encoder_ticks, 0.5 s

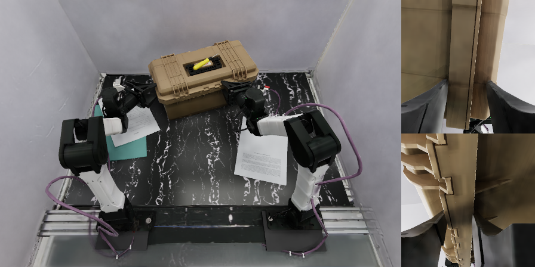R joints 23 113 58 48 4 91, 505 -71 173, 94 32 -11, -11 -4 -99, 30. L joints 7 109 54 47 41 -85, 484 223 180, 83 -56 -9, 8 -3 100, 47. Camera -121 24 846, 51 1 -86, -1 -100 -2
2314,3334,2707,2594,2090,3087,30,2133,3293,2661,2582,2511,1079,47

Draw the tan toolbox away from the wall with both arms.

2254,3302,2684,2616,1917,3077,0,2021,3126,2470,2640,2423,1056,0
